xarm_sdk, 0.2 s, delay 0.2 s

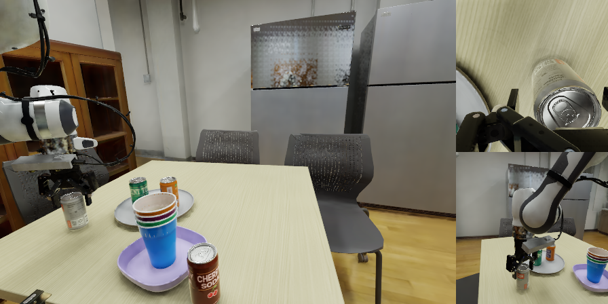R 480 290 72, -2 0 -100, -35 94 1, 87. Camera 1 -317 384, 94 23 -26, 23 -97 -4
arm.set_servo_cartesian([479.9, 290.4, 72.0, 179.5, -1.1, -159.7])
arm.set_gripper_position(850)

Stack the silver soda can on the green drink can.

arm.set_servo_cartesian([480.8, 289.5, 74.3, 180.2, -0.3, -159.7])
arm.set_gripper_position(459)
